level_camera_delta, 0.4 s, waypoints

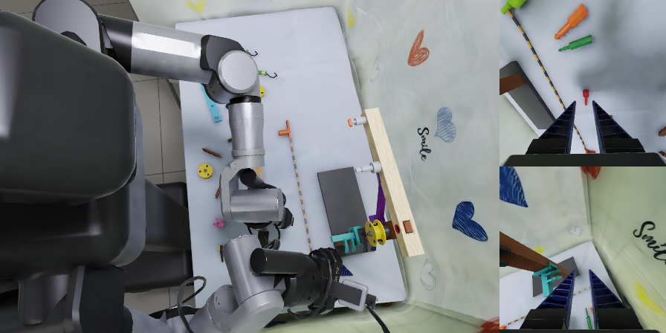R 208 718 -53, 77 63 -7, -21 16 -96, 28. L 71 919 102, 24 97 -4, -95 24 18, 35. Camera 970, 0 96 27, 100 0 0

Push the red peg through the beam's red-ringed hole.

R500500500500500500501 L503535499500500500492
